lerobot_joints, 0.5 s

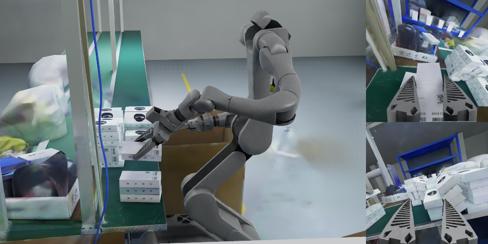R joints -132 5 -4 -104 12 27 11, 406 -170 127, 99 7 -8, 5 -96 -29, 100. L joints 94 64 1 -124 -101 36 35, 560 239 194, 71 -24 -66, -7 -96 28, 92. Camera 540 1843 896, -10 -93 -34, -99 11 0
{"right_j1.pos": -132.2, "right_j2.pos": 5.0, "right_j3.pos": -3.6, "right_j4.pos": -104.1, "right_j5.pos": 11.9, "right_j6.pos": 26.9, "right_j7.pos": 10.8, "right_grip.pos": 83, "left_j1.pos": 93.5, "left_j2.pos": 64.4, "left_j3.pos": 1.0, "left_j4.pos": -124.2, "left_j5.pos": -100.5, "left_j6.pos": 36.1, "left_j7.pos": 34.9, "left_grip.pos": 77}

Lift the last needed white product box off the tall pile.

{"right_j1.pos": -126.4, "right_j2.pos": 5.6, "right_j3.pos": -4.2, "right_j4.pos": -92.0, "right_j5.pos": -2.8, "right_j6.pos": 37.2, "right_j7.pos": -1.8, "right_grip.pos": 84, "left_j1.pos": 84.3, "left_j2.pos": 66.9, "left_j3.pos": 9.7, "left_j4.pos": -120.8, "left_j5.pos": -94.3, "left_j6.pos": 43.8, "left_j7.pos": 36.5, "left_grip.pos": 43}
